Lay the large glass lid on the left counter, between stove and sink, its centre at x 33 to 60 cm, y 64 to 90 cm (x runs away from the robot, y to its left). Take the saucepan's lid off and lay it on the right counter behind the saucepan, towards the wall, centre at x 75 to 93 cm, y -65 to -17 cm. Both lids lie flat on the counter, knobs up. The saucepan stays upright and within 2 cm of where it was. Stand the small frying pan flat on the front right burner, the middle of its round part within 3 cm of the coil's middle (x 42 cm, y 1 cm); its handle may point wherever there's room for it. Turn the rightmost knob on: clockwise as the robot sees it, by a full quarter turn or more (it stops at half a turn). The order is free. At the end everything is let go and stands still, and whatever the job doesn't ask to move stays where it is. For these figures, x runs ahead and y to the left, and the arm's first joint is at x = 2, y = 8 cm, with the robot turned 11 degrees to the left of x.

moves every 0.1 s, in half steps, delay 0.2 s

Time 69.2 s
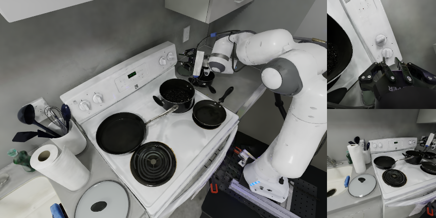C550 R524652484417518553513414550040e601577355

R506486487507498504500
R508486488505498503500
R509488491
R509488495
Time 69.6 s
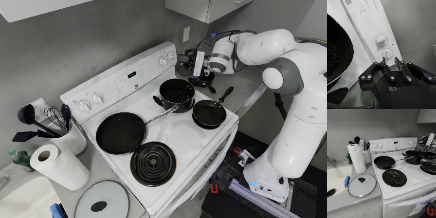C550 R524652483416517552512414549040e602576355

R505492498
hold
hold
R498504504
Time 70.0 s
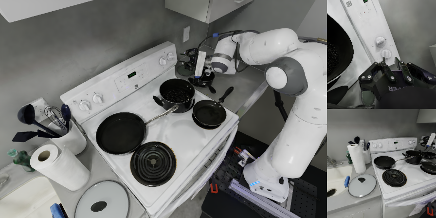C550 R525650482416516552513413548040e603576354

R498504504
R497504505
R497504505
R497504505
R497504505
R497504505
R497504505
R497504505
R497504505
R497504505
R497502505
R497500505
R497498505
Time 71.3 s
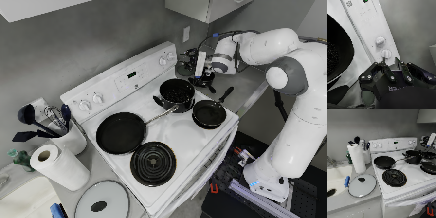C550 R525650482416516552513413548040e603575354

R498498504
hold
hold
hold
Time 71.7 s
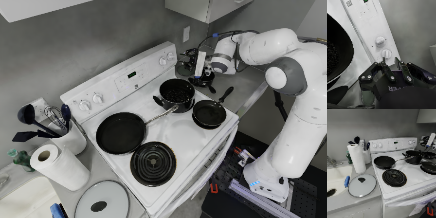C550 R525650483416516552513413547040e603576354

hold
hold
hold
hold
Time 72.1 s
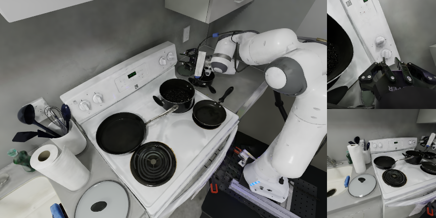C550 R525650483416516552513413548040e603576354

hold
hold
hold
hold
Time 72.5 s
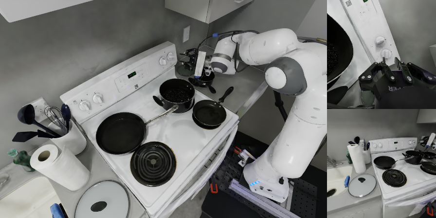C550 R525650483416516552513413548040e603576354

hold
hold
hold
hold
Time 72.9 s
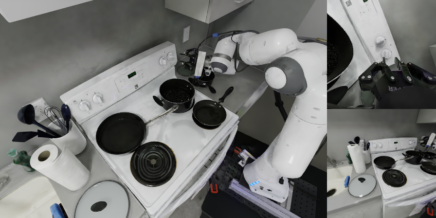C550 R525650483416516552513413548040e603576354

done
